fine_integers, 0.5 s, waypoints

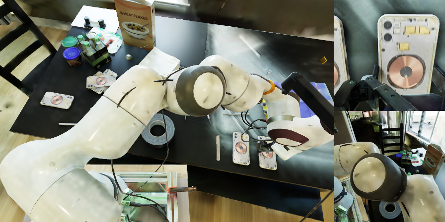R 178 -680 7, -1 0 -100, -18 -98 0, 76. Camera -10 -188 809, 44 -3 -90, 0 -100 4
17784,-67972,668,31260,-2786,-93,7586

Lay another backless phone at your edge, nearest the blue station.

17687,-67733,941,31285,-2833,-82,3535
